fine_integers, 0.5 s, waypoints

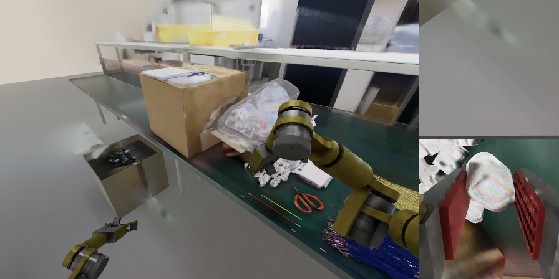R 541 -175 85, 47 0 -88, -37 91 -20, 27. L 569 423 -274, 74 1 -67, 2 -100 1, 83. Base. Camera 52 -2 533, 85 0 -53, 0 -100 -1
54107,-17508,8467,-5731,25986,-1416,2728,56857,42300,-27401,28648,390,12803,8300,0,0,0

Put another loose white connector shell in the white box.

54079,-17954,8622,-6140,25942,-1459,1976,56848,42288,-27390,28647,386,12812,8300,1,2,-2
